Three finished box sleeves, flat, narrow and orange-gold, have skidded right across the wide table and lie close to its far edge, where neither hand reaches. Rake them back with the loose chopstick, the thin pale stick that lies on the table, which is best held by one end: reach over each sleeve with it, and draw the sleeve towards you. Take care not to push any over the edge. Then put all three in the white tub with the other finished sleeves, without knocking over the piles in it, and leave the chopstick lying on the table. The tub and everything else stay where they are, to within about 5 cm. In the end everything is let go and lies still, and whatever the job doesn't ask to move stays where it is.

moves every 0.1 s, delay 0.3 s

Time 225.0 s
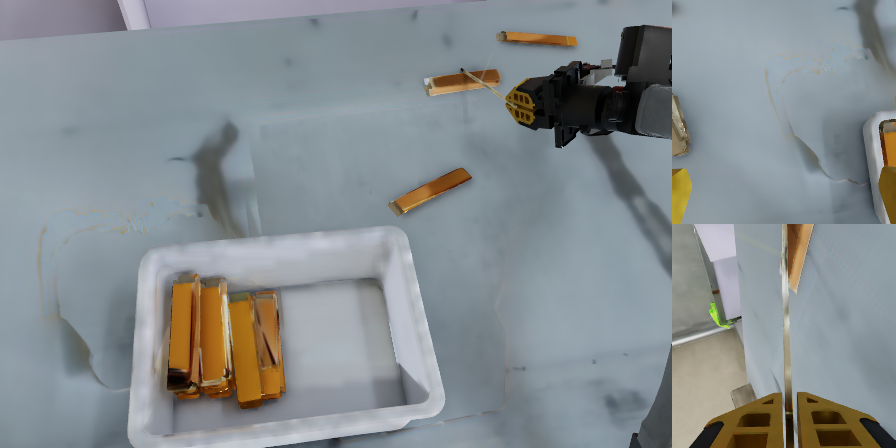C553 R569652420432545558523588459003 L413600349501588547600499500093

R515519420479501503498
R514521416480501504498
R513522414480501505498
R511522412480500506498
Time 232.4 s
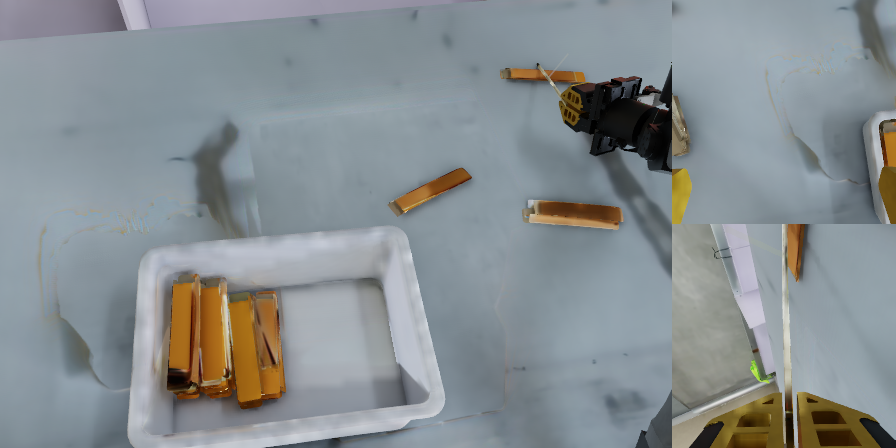C553 R588654423451537579500591458003 L413600349501588547600499500093

R486520424482499507498
R485520423483499507498
R485520423483499507498
R484521420484499508498
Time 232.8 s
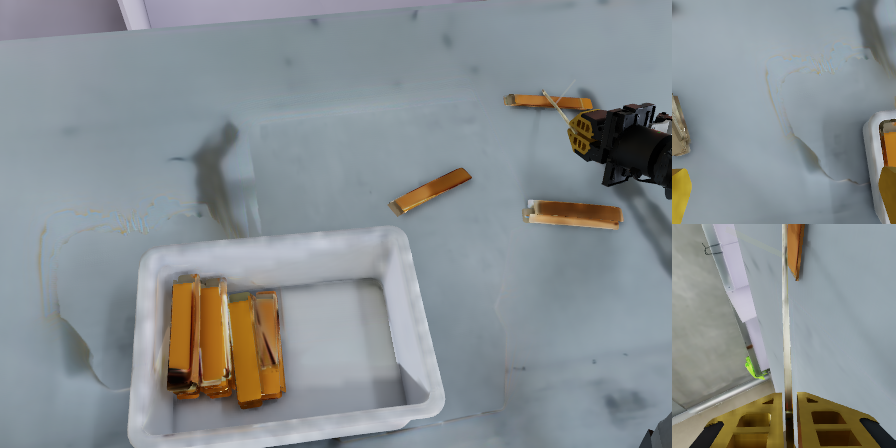C553 R587652406451540577500589454003 L413600349501588547600499500093

R483523418484498508498
R482523417485498508498
R480523419486498509498
R482511429492499509498
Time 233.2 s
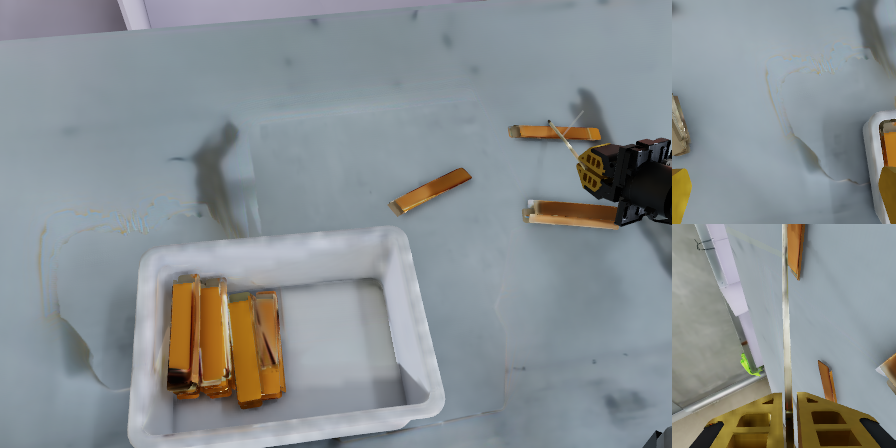C553 R586651388451542576501588452003 L413600349501588547600499500093

R483500439498499508498
R484488453505498506498
R484478463511496502498
R483482467513489495498
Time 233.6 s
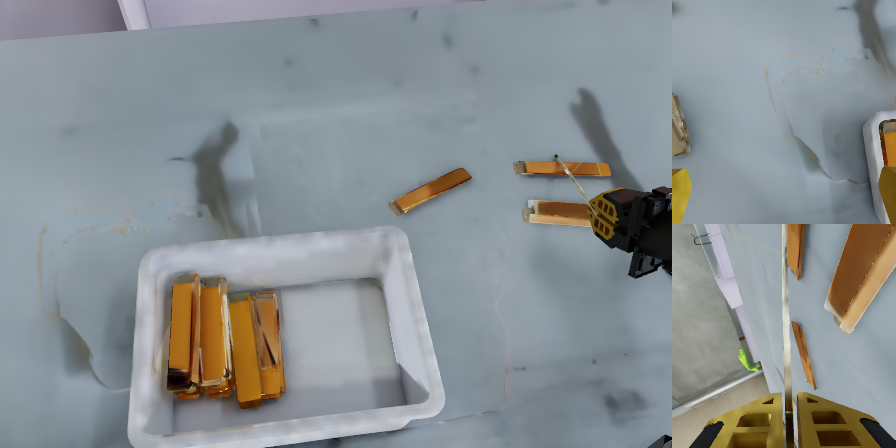C553 R585651370451541577499588452003 L413600349501588547600499500093

R481490467513484488498
R481502467511478479498
R481510466509474473498
R485511468511470465498
